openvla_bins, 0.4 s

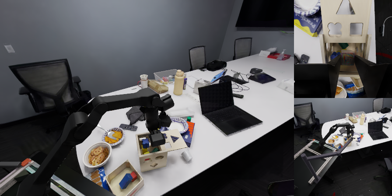R 34 195 598, 9 82 56, 20 54 -82, 27. Camera 667, -4 -84 -54

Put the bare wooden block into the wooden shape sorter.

131 163 151 122 123 137 68
